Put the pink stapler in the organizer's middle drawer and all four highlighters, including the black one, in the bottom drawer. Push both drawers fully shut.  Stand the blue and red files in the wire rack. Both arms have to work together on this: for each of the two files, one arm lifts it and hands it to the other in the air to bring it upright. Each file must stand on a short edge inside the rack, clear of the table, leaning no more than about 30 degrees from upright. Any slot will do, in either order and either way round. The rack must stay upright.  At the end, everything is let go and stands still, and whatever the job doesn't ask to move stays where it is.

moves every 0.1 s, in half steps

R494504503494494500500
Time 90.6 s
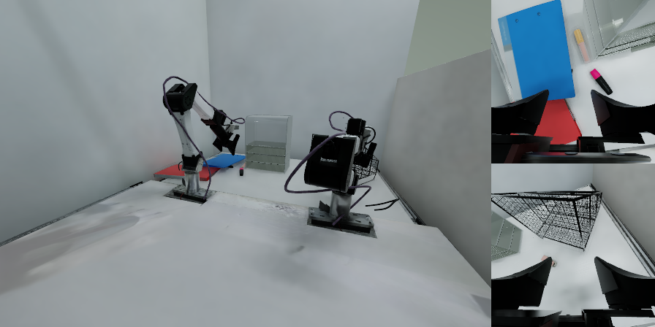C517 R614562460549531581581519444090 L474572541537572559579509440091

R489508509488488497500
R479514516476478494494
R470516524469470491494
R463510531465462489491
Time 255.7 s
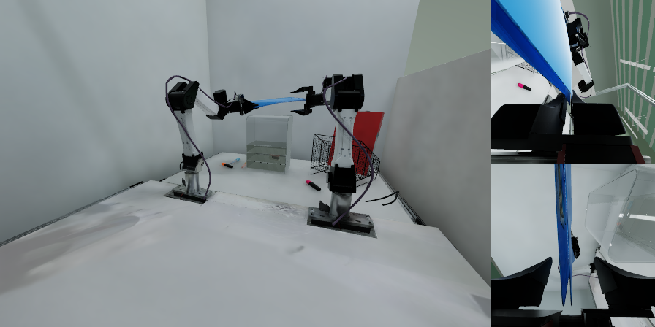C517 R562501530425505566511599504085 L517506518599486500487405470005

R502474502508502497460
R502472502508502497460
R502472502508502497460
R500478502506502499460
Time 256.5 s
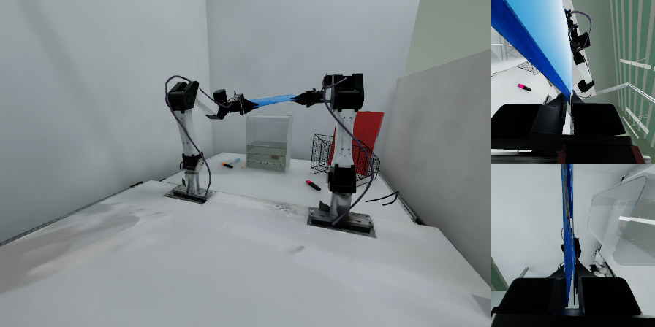C517 R562497531425504567512599508005 L517505517599485501486406469005

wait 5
L500502500498502500514
L500502500498502500506
hold
hold
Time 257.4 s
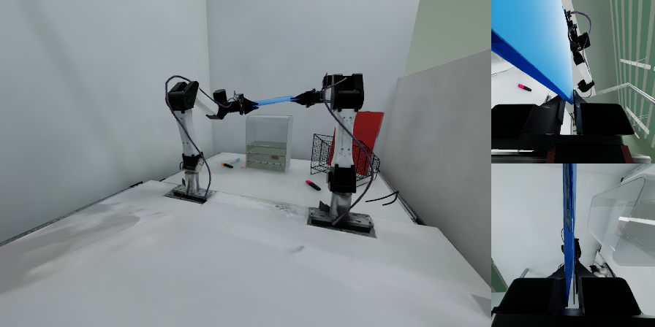C517 R562498531426504567512599507005 L517505518599485501486406469012

hold
hold
R500498496
R500496496 L494504498498502502519
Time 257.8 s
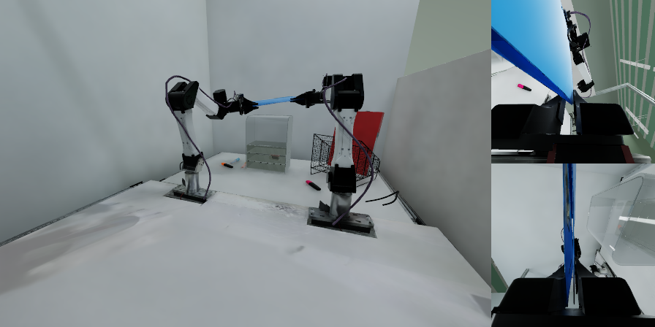C517 R562498531426504567511599506005 L517505518599485501486406469014

R500496496 L488504497498502502519
R500494496 L462510495498500502520
R499490494 L445514491496500502507
R499488494 L437512489496500502505
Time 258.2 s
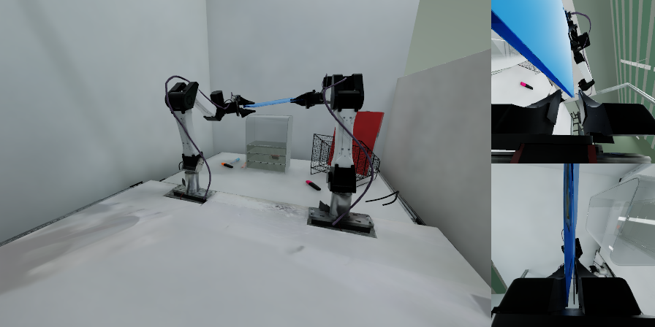C517 R563499532427505568512599506005 L511507518599486502487406470036

R499488494 L453502484
R498490496 L463498481
R500490496 L469502481498506500500
R500490496 L469504485496504500500
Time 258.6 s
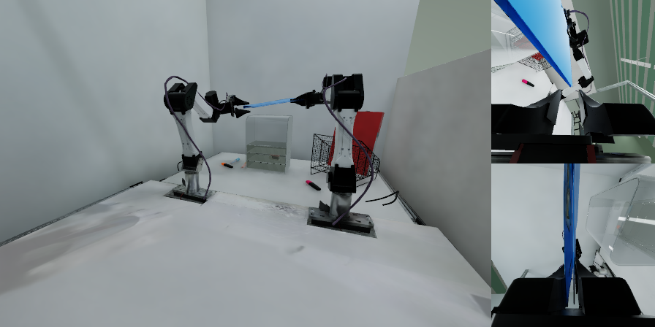C517 R563499532427505568512599506005 L505507517599485501486406468036

R500490496 L471504490
R498490496 L477502490
R498490496 L479502490
R498490496 L481502492494502501500
